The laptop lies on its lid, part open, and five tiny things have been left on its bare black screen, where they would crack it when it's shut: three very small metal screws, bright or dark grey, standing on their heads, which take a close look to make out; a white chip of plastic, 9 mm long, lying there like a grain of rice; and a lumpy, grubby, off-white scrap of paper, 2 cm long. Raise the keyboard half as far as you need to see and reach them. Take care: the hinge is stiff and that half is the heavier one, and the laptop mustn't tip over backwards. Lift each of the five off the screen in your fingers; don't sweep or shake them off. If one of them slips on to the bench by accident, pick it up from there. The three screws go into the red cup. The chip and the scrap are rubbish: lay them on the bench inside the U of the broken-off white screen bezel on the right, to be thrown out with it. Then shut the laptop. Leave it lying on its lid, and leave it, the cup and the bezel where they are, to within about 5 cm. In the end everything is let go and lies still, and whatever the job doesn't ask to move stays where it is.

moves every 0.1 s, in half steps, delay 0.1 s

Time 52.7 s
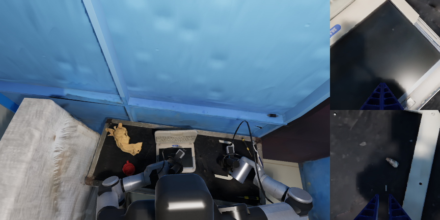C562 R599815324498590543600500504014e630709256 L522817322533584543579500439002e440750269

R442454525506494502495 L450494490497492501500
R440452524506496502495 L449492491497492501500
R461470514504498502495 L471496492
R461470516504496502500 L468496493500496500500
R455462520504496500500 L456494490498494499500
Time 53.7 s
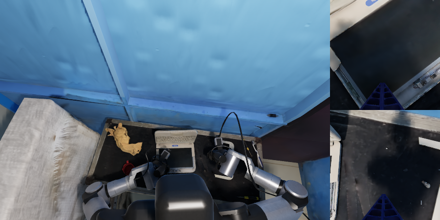C562 R577796333496588548600500509000e627711263 L500814318528586543585499447002e423747262

R462470517506496502500e487518514 L469498491
R462470517504496502500e486520518 L468498493497496501500
R454462517504496500500 L458494491497494501500
R440450524506494501500 L445494492499492502500
R463470515 L470498494
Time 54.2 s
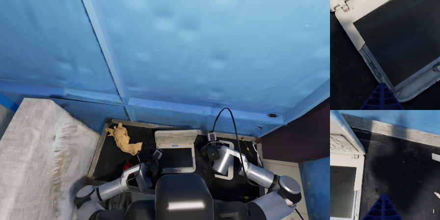C562 R566787337494586551599500512000e623715269 L488813316525587543587500451002e416744257

R461472514504498502500 L470498494498496499500
R452464516504498502500 L458494491498494499500
R438454524506494502500 L445494492497492501500
R463472515 L471496492
R463480521504496502500 L469496496500496500500
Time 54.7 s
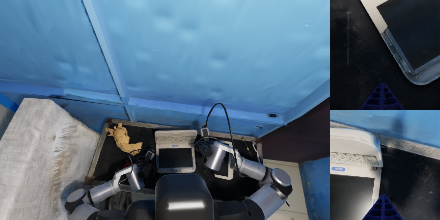C562 R555778342492584554599500515000e617718278 L478812315522587543589500455002e408740253

R451480529 L458496491498494499500
R437472536506496502500 L446494490497492501500
R462482523 L470496494e485492479
R465490526503496499500 L470498494498496499500e486492477
R452492536503496499500 L458496491498494499500
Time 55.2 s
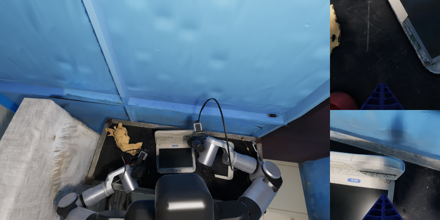C562 R545773348489582556598501517000e609720286 L468811313520588543591500459002e403735248

R438486543506496501500 L445494492499494502500
R465492526 L470498494
R464498528503496499500 L468500493497496501500
R452502541504496500500 L456498490497494501500
R444500544506496502500 L449498493497492501500
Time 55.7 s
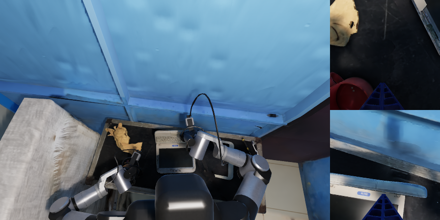C562 R534771357488580559598500520000e600721293 L458810312517589543593500463002e398730244

R467500527 L470500494
R482512523 L474502495
R486524522 L472502495500496500500
R488528519e478518500 L471502496
R488520517e483516499 L478502495497496501500
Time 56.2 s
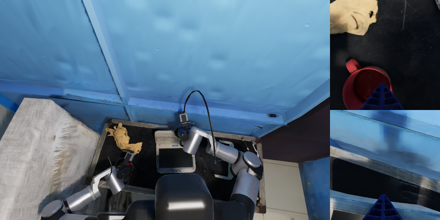C562 R527774364487579560598500521000e592723296 L450809310516589543594500466002e394724241

R490516513 L482502497
R493512512 L484502497
R492510508 L487502499
R492510508 L488502497500498500500
R492508508 L490502498e500502489
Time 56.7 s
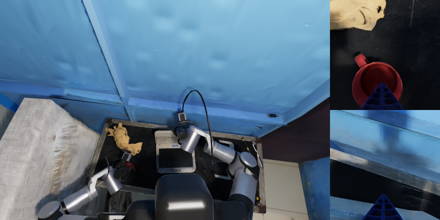C562 R526778367487579560598501521000e590725296 L446809310515590542595500468002e392722240

R494508508 L490502498
R492508508 L493502497498496499500
R494506504 L494502498
R495502502 L494502498
R497500501 L496504498
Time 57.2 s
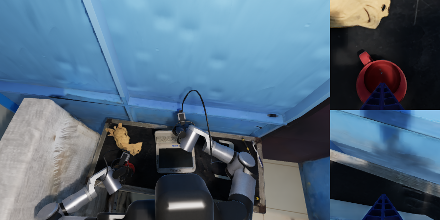C562 R525779368487579560598501521000e588726296 L444809309514590542595500469002e392722239

R496500500
R496498500
R496498500
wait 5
R500498478 L500510500
R501496457 L502520501
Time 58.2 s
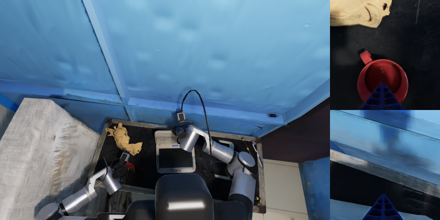C562 R524779367486579560598501521000e589726296 L444810309514590542595500469002e392722238

R505502437 L500528500
R507512423 L499530502
R506518420 L497530501
R506528420 L499528502
R507534418 L499530502
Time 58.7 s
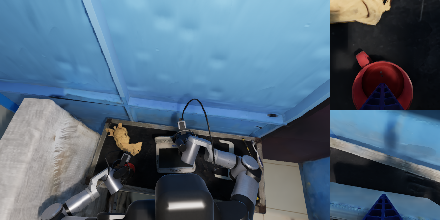C562 R524777354486577562598501521000e593729292 L444817310514590542595499469002e394726238

R509536423 L499528502
R511540429 L499514502
R514542430
R514546430
R512548436
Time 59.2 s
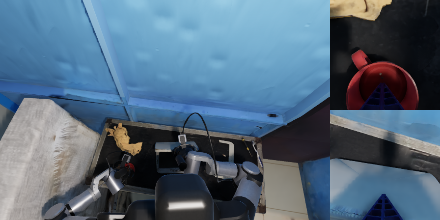C562 R525785336486578561598501522000e597734285 L444821310514590541595499470002e396729238

R510552437
R508550445
R504554450
R504560454
R505554458
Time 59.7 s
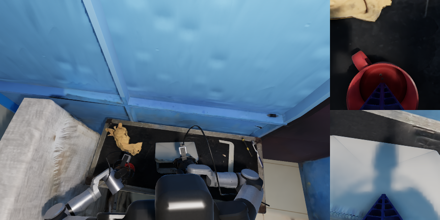C562 R527797324486578561598501521000e599740277 L444821310514590542595500469002e396729238

R505554467e500524463
R502554475e499524462
R505556472
R504532484
R504526491
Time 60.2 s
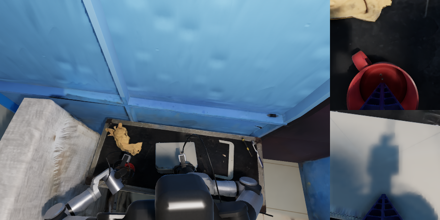C562 R527809317486579560598500522000e599745270 L444821310514590542595500469002e396729238

R502528494
R507532490
R506524492
R504518495
R502514494
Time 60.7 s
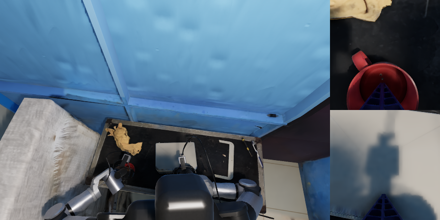C562 R527814316486579560598500522000e599746268 L444821310514590542595500469002e396729238

R502514494
R503514493
R505514493
R505514493
R504512495
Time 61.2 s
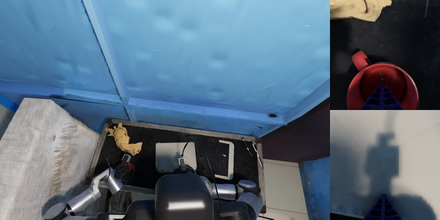C562 R527817315486579560598501522000e599747267 L444821310514590542595500469002e396729238

R502508496
R504508495
R505508493
R505508493
R505508493
R505508493
R505508493
R505508493
R517494492498500499530 L500500500500500500514
R526480489498500499530 L500500500500500500514
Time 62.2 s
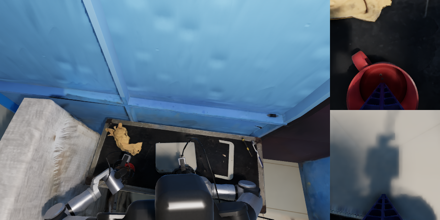C562 R527817315486578560598501522005e599746266 L444821310514590542595500469004e396729238

R539460490499500497521 L500500500500500500510
R544448493
R547444492 L500482500
R547446492 L500464500
R528468495 L499460502
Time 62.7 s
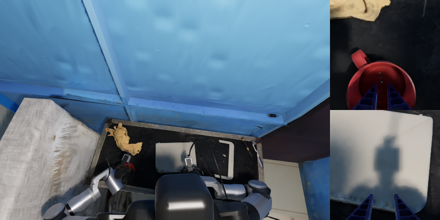C562 R537806313486579560597500522030e608740266 L444819310514590541595499469015e395728238

R512490498e509498489 L499468502
R504500500e501504487 L498476499
L497480501
L497484501
L497488501
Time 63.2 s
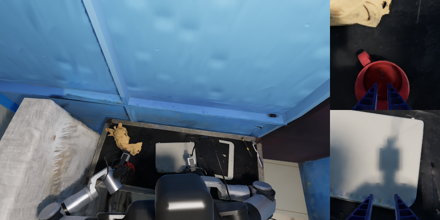C562 R539803312486579560597500522030e611738264 L444812310514590541595499469015e393723239

L499488502
L499488502
L497488501
L497490501
L498496499
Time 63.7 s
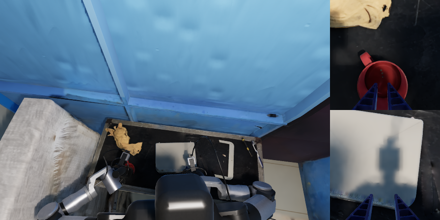C562 R539803312487579560598500522030e611738264 L444809310514590542595499469015e392722239

hold
hold
hold
hold
hold
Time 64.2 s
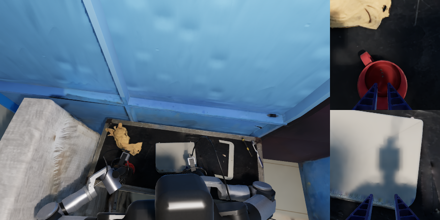C562 R539803312487579560598500522030e611738264 L444809310514590542595499469015e392721239

hold
hold
hold
hold
hold
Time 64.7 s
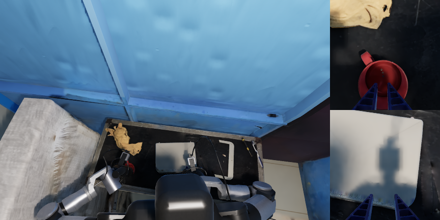C562 R539803312487579560598500522030e611738264 L444809310514590542595500469015e392721239

hold
hold
hold
hold
hold
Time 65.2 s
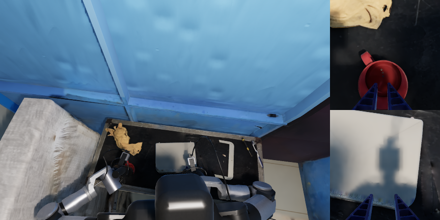C562 R539803312487579560598500522030e611738264 L444809310514590542595500469015e392721239

done
